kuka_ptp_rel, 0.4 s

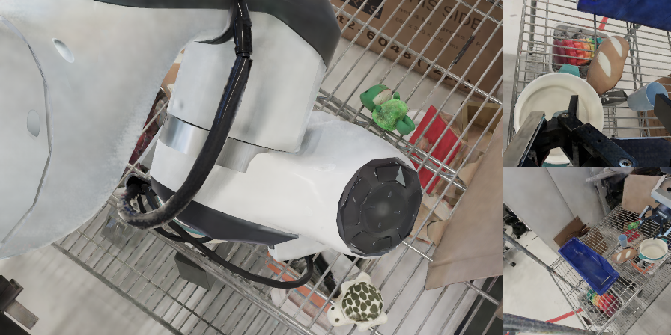R joints -4 31 -5 -116 69 134 17, 624 25 144, 26 61 -75, 93 3 35, 78. Camera 323 -244 912, 32 26 -91, 62 -78 0

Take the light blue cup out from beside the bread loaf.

PTP_REL {A1 -3.66, A2 10.90, A3 1.39, A4 12.15, A5 3.42, A6 -5.59, A7 10.86}
